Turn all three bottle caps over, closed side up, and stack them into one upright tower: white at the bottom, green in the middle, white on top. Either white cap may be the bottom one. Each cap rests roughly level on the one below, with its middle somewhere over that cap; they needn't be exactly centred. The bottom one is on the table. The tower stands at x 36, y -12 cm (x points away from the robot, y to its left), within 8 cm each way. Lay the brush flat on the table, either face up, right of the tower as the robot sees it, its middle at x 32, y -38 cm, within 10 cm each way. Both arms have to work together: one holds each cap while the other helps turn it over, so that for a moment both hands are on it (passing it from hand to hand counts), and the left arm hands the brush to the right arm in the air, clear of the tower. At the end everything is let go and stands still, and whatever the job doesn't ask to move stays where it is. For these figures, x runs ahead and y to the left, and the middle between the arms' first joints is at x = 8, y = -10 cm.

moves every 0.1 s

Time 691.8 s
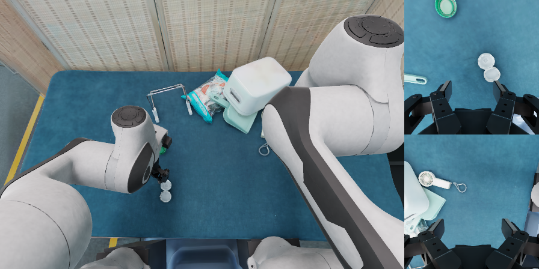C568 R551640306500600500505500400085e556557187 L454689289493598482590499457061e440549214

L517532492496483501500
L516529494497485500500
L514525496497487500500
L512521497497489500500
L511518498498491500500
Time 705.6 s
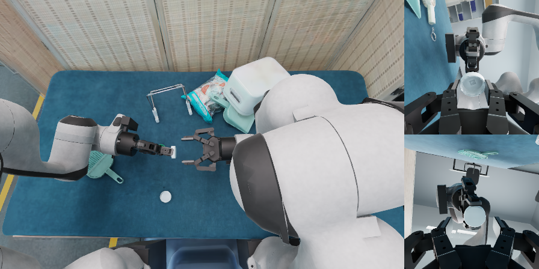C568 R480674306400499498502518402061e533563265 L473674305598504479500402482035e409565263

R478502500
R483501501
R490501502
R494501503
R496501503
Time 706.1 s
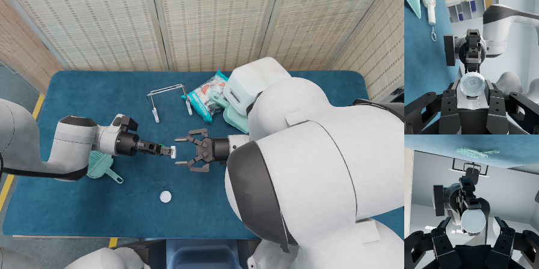C568 R475674305400499497502519402061e532563264 L473674305598504479500402482035e409565263

R497502503
R497502502
R497502502
R496501502
R497501501
R498500501499499500460
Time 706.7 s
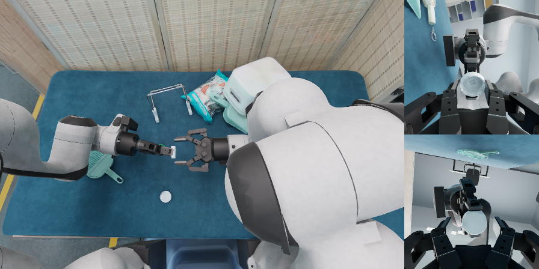C568 R475674306400500498502517402061e531563264 L473674305598504479500402482035e409565263

R499500501500499500460
R500501501500499500460
R500501501500500500460
R500500501500499500465 L501500498
R500500501500500500464 L501500498
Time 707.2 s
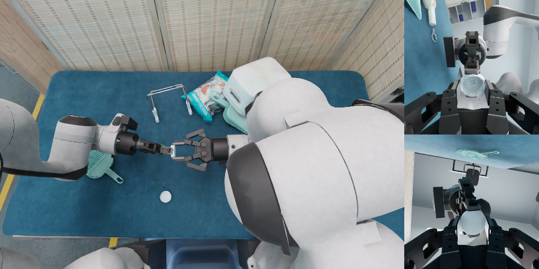C568 R475674306400500498502517401036e531563264 L472674306598504480501402482035e409565263

R500500501500500500464 L501500498
L501500498
L501500498
L501500498
L501500498
L501500498500501500525
L501500498500501500525
L501500498500501500525
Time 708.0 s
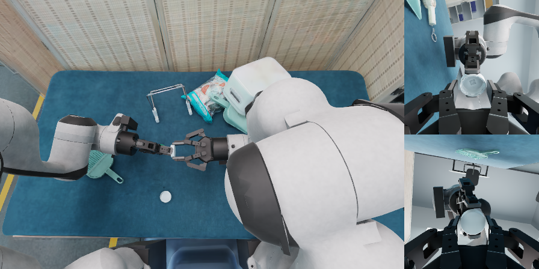C568 R474674306400500498502517401036e531563264 L473674306598504479501402482049e409565263

L501500498500501500518
R501502498 L500500499500500500506
R501502497
R501502497
R501502497
R501502497
R501502497
R501502497
R501502498
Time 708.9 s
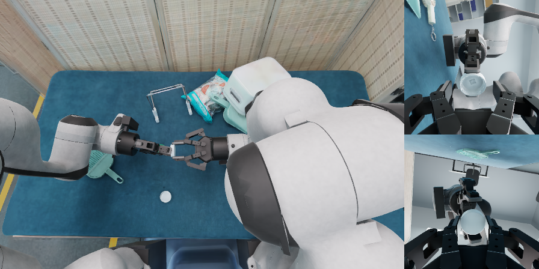C568 R474674306400500498502517401036e531563264 L473674305598504479500402482061e409565263

R504501499500500498490 L496500501500500502500
R507501500501500495490 L493501501500499505500
R512503500501499489490 L488504504499498512500
R517502499501499483490 L484507507499497518500
R519500497501499479490 L484510508500496523500
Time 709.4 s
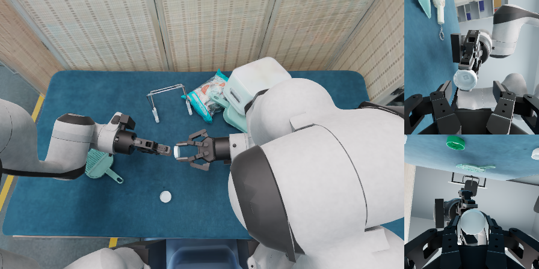C568 R478680307401514498504517401036e533561261 L470676307597513480510402484061e411563260

R518497496501499477490 L487512508500496526500
R517495493501499477490 L490515507500496528500
R516496492500499477490 L494516506500497529500
R515499491500499477490 L495517505500497529500
R516502492500499477490 L495517506500497528500
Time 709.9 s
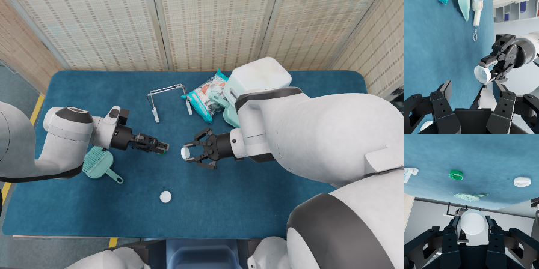C568 R484683307411546498510515402036e544553247 L466682311588544485543410487061e419556251

R515504492501499476490 L495517506500497528500
R515505492501499476490 L494517506500497528500
R514506492501498476490 L494517507500497527500
R514506493501498476490 L494517507500497527500
R514506494501499476490 L494517508500496527500
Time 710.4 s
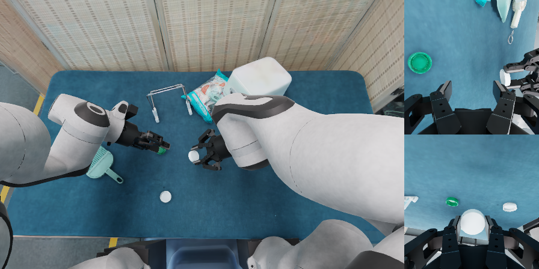C568 R491688306431573498514511402036e550550240 L462689314569572487571430491061e426553245

R514507495501499475490 L494517508499496527500
R514508495501499475490 L494517508500496527500
R514508495501499475490 L494517508500496527500
R514509495501499475490 L495516508500496526500
R515509495501499475490 L495516508500496526500
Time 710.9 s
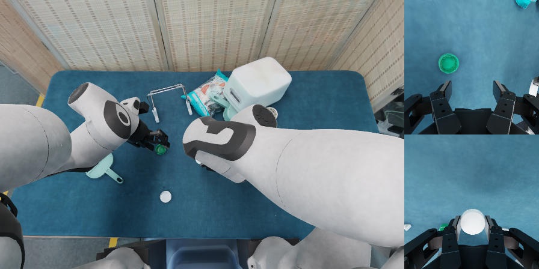C568 R496693305460592498518506402036e549550237 L459695317540591488591460496061e430553244

R514512496501499476490 L496517509500496525500
R514515497501500477490 L497519510500496524500
R512513500501500483490 L500517508500497516500
R511516502501500485490 L501517508500497512500
R509516504501500487490 L500517509500498509500
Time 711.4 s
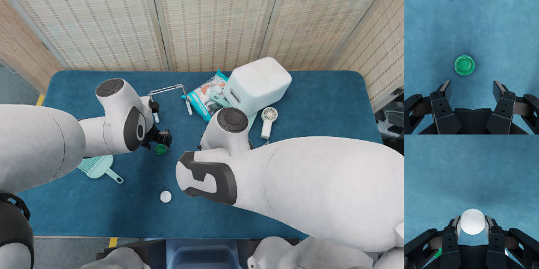C568 R498696302482598499520502402036e547550237 L457698318516598488599484499061e432553245

R508516505501500488490 L499516510500498509500
R506515506501500489490 L501515511500498508500
R504514507501500490490 L504513511500498507500
R503513509501500491490 L505513511500498506500
R502513510501500491490 L505513511500498506500
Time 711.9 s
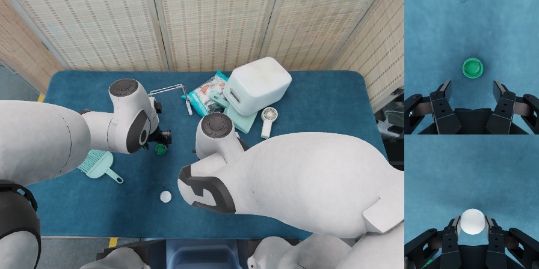C568 R500701301495600499519500402036e543551240 L455701319503599488600497502061e432554248

R502510510501499493490 L504512510500499504500
R501507509500499495490 L505511509
R501505508500499496490 L505509508
R501503507 L504509507
R501502507 L505508507
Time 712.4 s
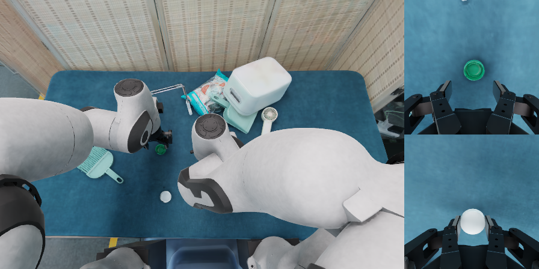C568 R500702302498600500520500402036e540552242 L454702319501599488600500502061e433555250

R501502506 L505508507
R502502506 L505508507
R502502505 L504506505
R502502503 L502504503
hold
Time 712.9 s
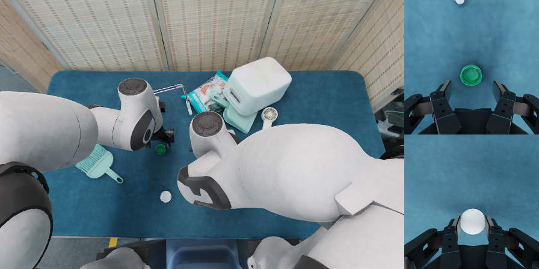C568 R501703304501600500520500402036e539552243 L456704321501599488600499502061e433556253

hold
L499497499
R499498499 L499497499
R500498499 L499497499
L499497499
L499497499
L499497499
L499497499
L499497499
R500501499 L499500498
R500504499 L499504498
R500510499 L499511497
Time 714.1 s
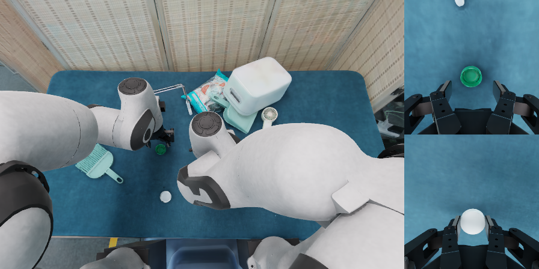C568 R501703304501600500520500402036e539552244 L456704322501599488600500502061e433557253

R500516499 L499517496
R500517499 L499518496
R500519500 L500521496
R500519501 L501522497
R500518502 L502522498
